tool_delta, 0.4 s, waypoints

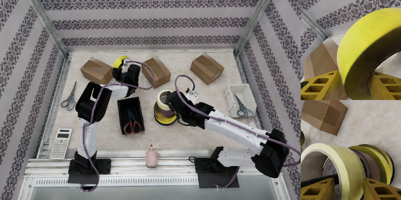R 109 784 425, -15 72 68, 73 54 -41, 30. L -195 848 684, -53 28 80, 80 49 36, 32. Camera 961, -1 87 49, 100 1 0

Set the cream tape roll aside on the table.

R502501500501501501501 L479512507502500499468
